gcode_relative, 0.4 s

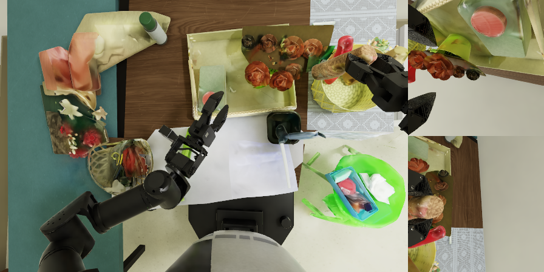R 490 -268 364, 71 25 -66, 13 -97 -23, 31. L 435 42 181, 82 -49 -30, 40 13 91, 75. Camera 303 -6 934, 2 15 -99, 0 -99 -15

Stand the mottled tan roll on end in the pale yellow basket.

T1 G91 G1 X-4.1 Y-17.7 Z-16.4 A-3.8 B1.2 C1.6 S23.8
T2 G91 G1 X-4.2 Y4.1 Z-4.0 A3.3 B0.6 C-3.4 S76.4
